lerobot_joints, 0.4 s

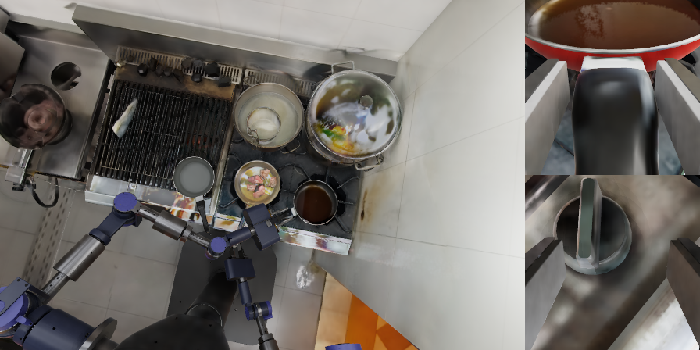R joints 63 -105 -104 -77 6 -16 -151, 235 -36 -100, 83 42 -37, 0 67 75, 45. L joints 30 93 7 -84 2 50 -82, 410 -237 124, 50 -74 -46, -82 -58 4, 37. Camera 388 -138 1240, 14 3 -99, 19 -98 0
{"right_j1.pos": 62.9, "right_j2.pos": -105.0, "right_j3.pos": -103.7, "right_j4.pos": -77.0, "right_j5.pos": 5.8, "right_j6.pos": -15.8, "right_j7.pos": -150.5, "right_grip.pos": 50, "left_j1.pos": 29.8, "left_j2.pos": 92.6, "left_j3.pos": 7.1, "left_j4.pos": -83.9, "left_j5.pos": 2.3, "left_j6.pos": 50.3, "left_j7.pos": -82.4, "left_grip.pos": 41}

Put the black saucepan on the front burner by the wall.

{"right_j1.pos": 62.9, "right_j2.pos": -105.0, "right_j3.pos": -103.7, "right_j4.pos": -77.0, "right_j5.pos": 5.8, "right_j6.pos": -15.8, "right_j7.pos": -150.5, "right_grip.pos": 50, "left_j1.pos": 32.2, "left_j2.pos": 96.8, "left_j3.pos": 6.4, "left_j4.pos": -78.5, "left_j5.pos": 5.7, "left_j6.pos": 52.4, "left_j7.pos": -83.7, "left_grip.pos": 0}
